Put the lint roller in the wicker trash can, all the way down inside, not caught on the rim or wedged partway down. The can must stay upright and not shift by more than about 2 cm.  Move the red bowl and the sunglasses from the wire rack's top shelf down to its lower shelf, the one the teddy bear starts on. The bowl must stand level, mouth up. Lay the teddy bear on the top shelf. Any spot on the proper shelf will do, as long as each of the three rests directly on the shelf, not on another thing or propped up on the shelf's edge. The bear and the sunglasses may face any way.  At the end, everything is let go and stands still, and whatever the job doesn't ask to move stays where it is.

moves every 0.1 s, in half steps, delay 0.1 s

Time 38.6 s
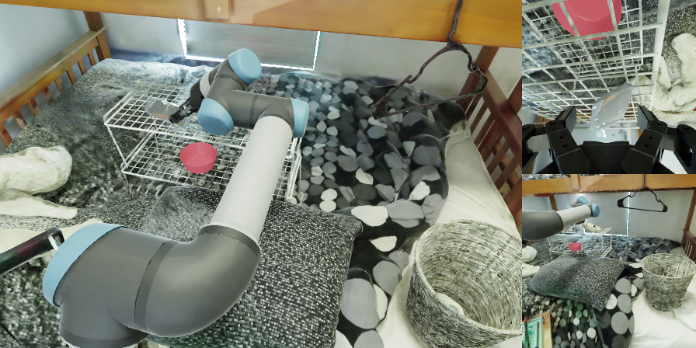C545 R444641445434567535454500411070

R484514506500500500460
R490508504
R492506502500500500460
R494506500500500500460
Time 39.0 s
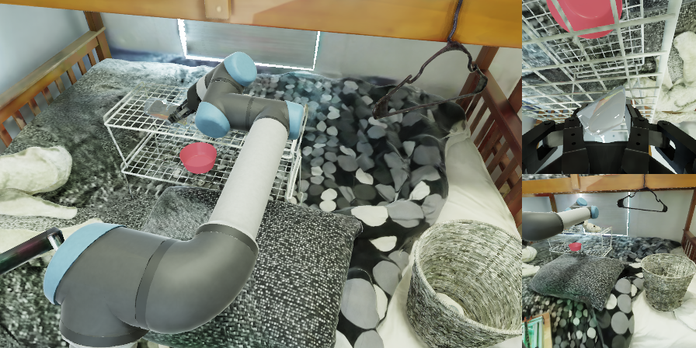C545 R441642446434567535453500412040

R496496496500500500463
R500488490500498500463
R502474470498496500463
R504462452498494500490
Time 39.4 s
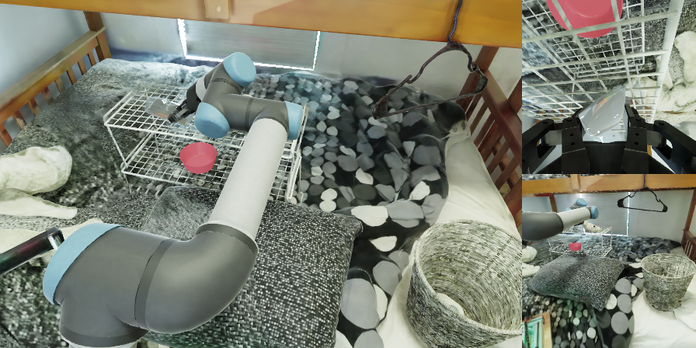C545 R441642446434567535454500411037

R504458448498492502490
R506458450500492502490
R506466462
R506474474
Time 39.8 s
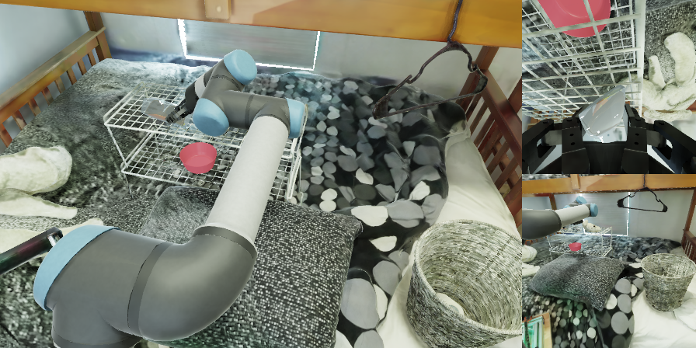C545 R441640441433567532456499410037

R506480484
R506482490
R506484494
R504486496
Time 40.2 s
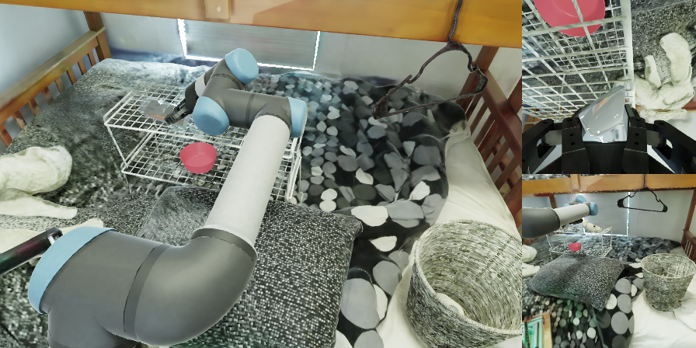C545 R441638439432567531457499410037

R504490498
R502494498
hold
hold
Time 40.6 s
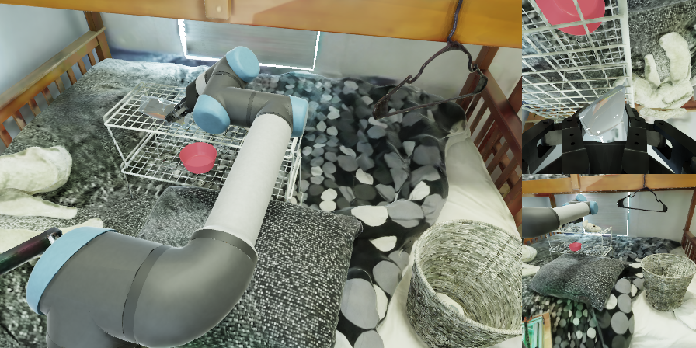C545 R442636438432566531457499410037

hold
R498504502
R498504502
R498504502
R498504502
R498504502
R498504500
R498504500
R498504500
R500504500
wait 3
R502496486
R502488472500496500490
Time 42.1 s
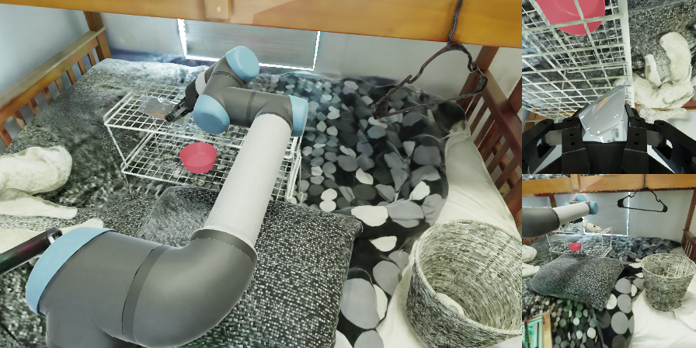C545 R442636438432566532457499410037

R506484430500492502490
R511476392500488502490
R521504358500490502490
R529534334500494504490
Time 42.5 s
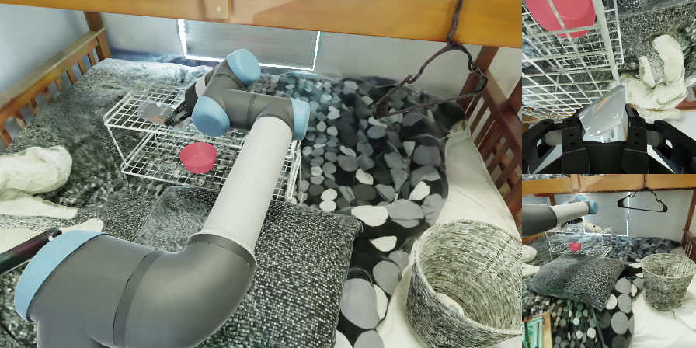C545 R442637432431567529460498408037

R543580340500510504490
R553618354502526502490
R563630396502546502490
R570634434504564502490
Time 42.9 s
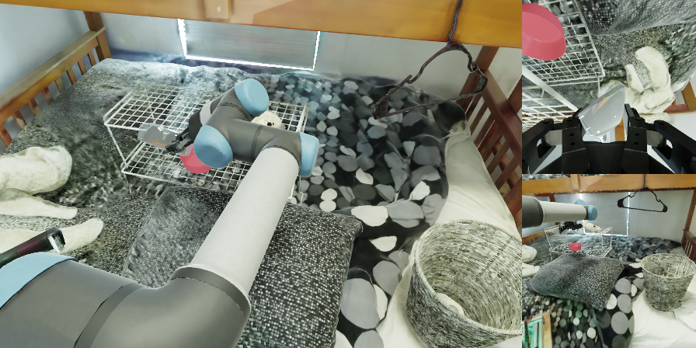C545 R446646414431566530458497409037

R578620480504582502490
R584604516504598504490
R588586546506608504490
R590572566506614504490
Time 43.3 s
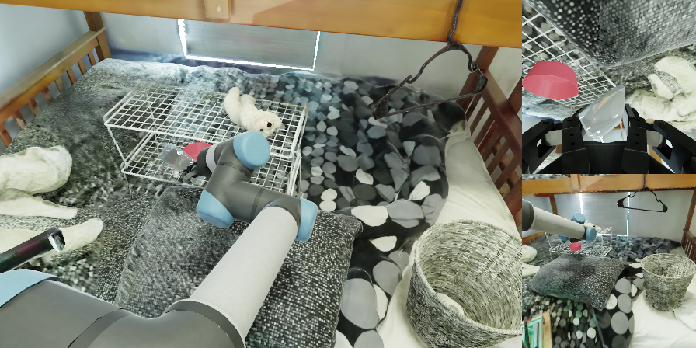C545 R455662410443566550432497426037

R592564582508616502490
R590558594508618502490
R591560604506618500490
R593564610504618500490
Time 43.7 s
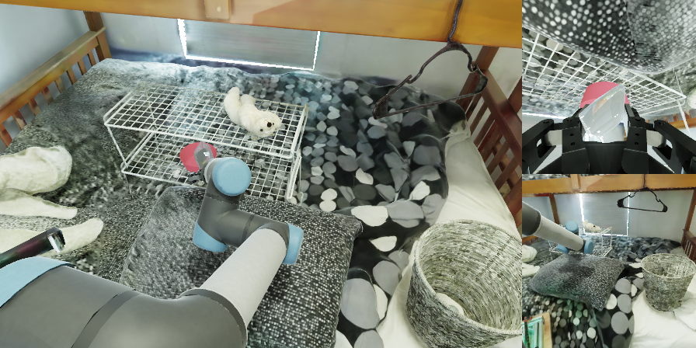C545 R466671419473565571406498466037

R591570612500614498490
R589576612496608498490
R574572598496590498490
R560568584496574498490
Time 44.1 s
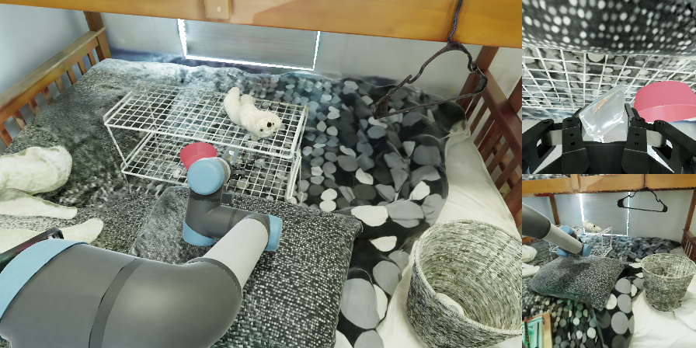C545 R477681432509566575401499513037

R544556562496552498490
R530544544498534500490
R518528528498520500490
R510516518500510500490
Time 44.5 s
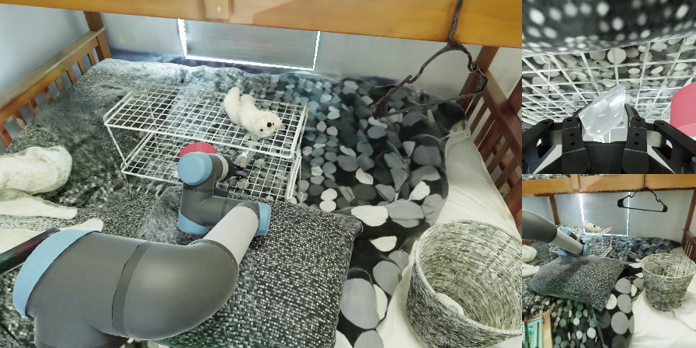C545 R483689440527567569407500537037

R506506510500506500535
R502500506500502500535
R502498504500502500535
R502498504500500500535
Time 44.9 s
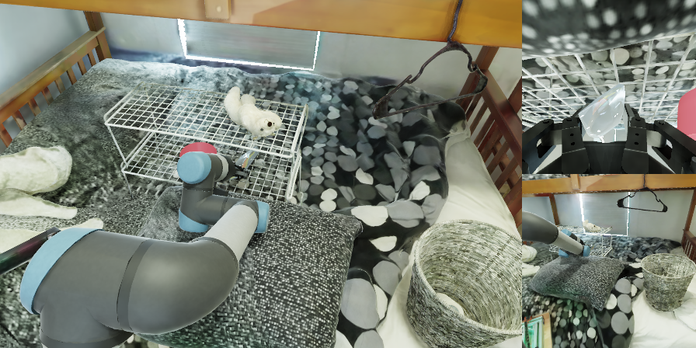C545 R484690442530567568408500540041

R500498502500500500528
R500496502502500500514
hold
hold
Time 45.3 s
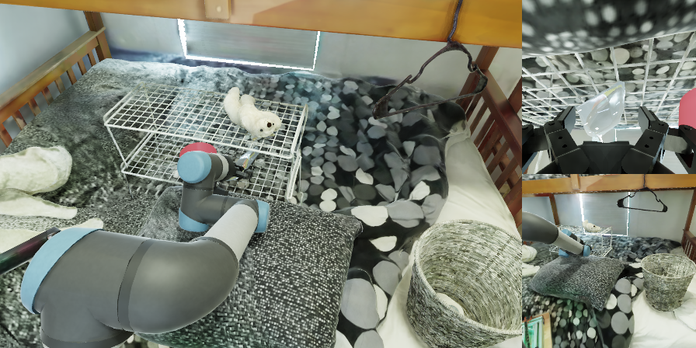C545 R484690442530567568408500540072

R496488490
R490480480
R476466446
R464450416
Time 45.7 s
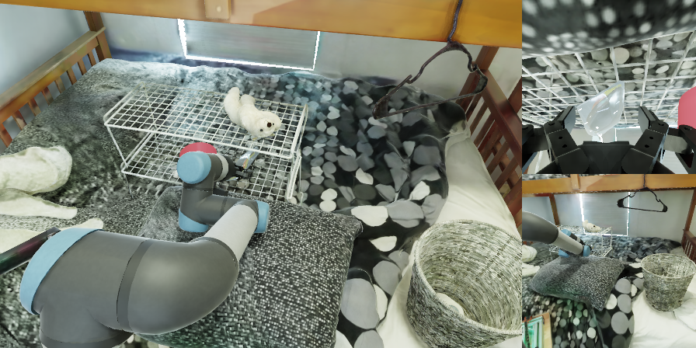C545 R483690441530567568408500540072

R449444386
R441440364
R445450376
R453458394
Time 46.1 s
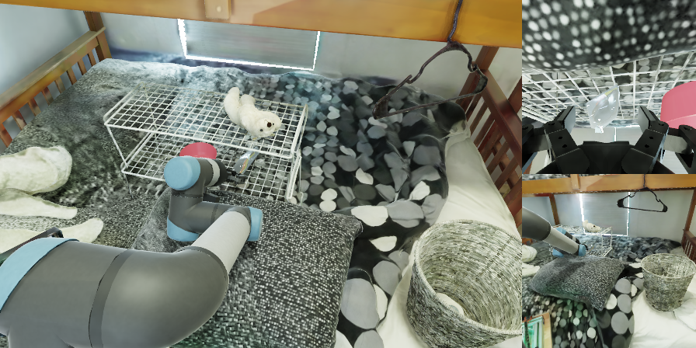C545 R478684430530567568408500540072

R470470426
R482480454
R490486472
R494490484
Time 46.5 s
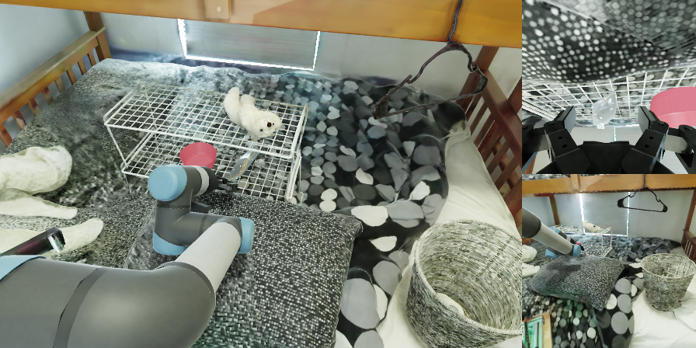C545 R474681420530567568408500540072

R496492490
R498492494
R500492496
R500494498
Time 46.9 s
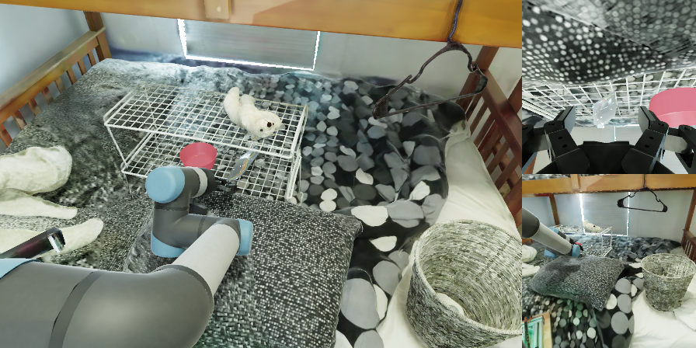C545 R473680418530567568408500540072

hold
hold
hold
hold
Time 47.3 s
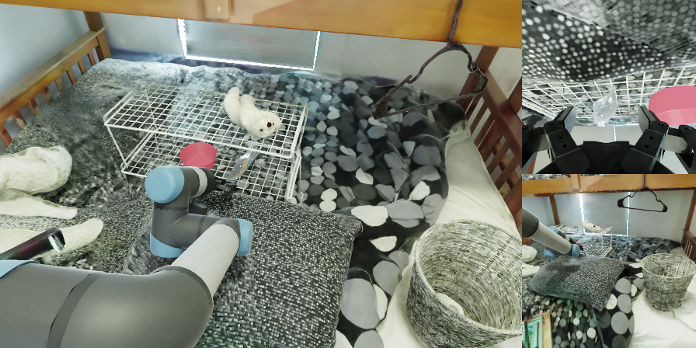C545 R473680418530567568408500540072

hold
hold
hold
hold
